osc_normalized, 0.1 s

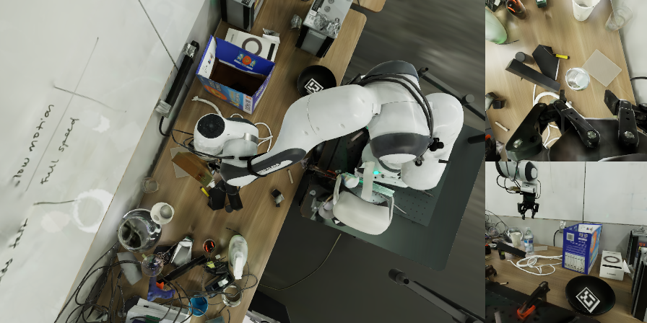R 598 299 268, 6 25 -97, 97 -25 0, 66. Camera 441 323 1407, 3 -7 -100, -91 -41 0

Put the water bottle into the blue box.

[0.000, 0.000, 0.000, 0.000, 0.000, 0.000, -0.51]
